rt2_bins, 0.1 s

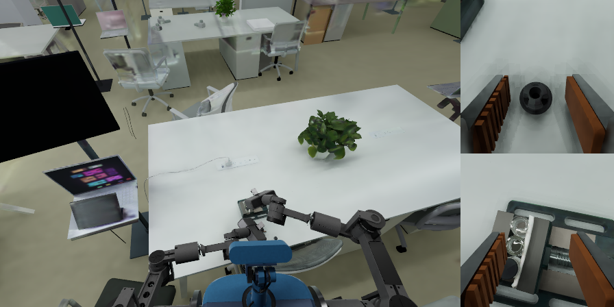R 531 -53 124, 50 27 -82, 44 -90 -3, 34. L 404 -103 18, 36 -60 -72, -86 -52 0, 31. Camera -41 78 1137, 67 -2 -75, -3 -100 0

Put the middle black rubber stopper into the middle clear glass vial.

0 128 128 128 128 128 128 127 128 128 128 128 128 128 227
